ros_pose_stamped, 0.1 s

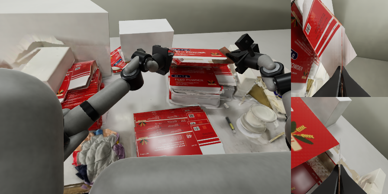R 598 -325 220, 89 36 -29, 46 -69 56, 2. L 587 -72 232, 73 -67 -13, 17 -1 99, 2. Base. Camera 59 61 543, 68 -4 -73, -4 -100 1
right_pose: {position: {x: 0.5976, y: -0.3246, z: 0.2201}, orientation: {x: 0.705, y: 0.388, z: 0.590, w: 0.072}}
right_gripper: {position: 0.0019}
left_pose: {position: {x: 0.5871, y: -0.0724, z: 0.2317}, orientation: {x: 0.673, y: 0.336, z: 0.233, w: 0.616}}
left_gripper: {position: 0.0017}
base: {forward: 0.0000, left: 0.0000, turn_left: 0.000}

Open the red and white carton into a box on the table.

right_pose: {position: {x: 0.5974, y: -0.3254, z: 0.2242}, orientation: {x: 0.704, y: 0.386, z: 0.592, w: 0.073}}
right_gripper: {position: 0.0000}
left_pose: {position: {x: 0.5865, y: -0.0733, z: 0.2358}, orientation: {x: 0.674, y: 0.336, z: 0.233, w: 0.615}}
left_gripper: {position: 0.0000}
base: {forward: -0.0003, left: -0.0003, turn_left: 0.000}
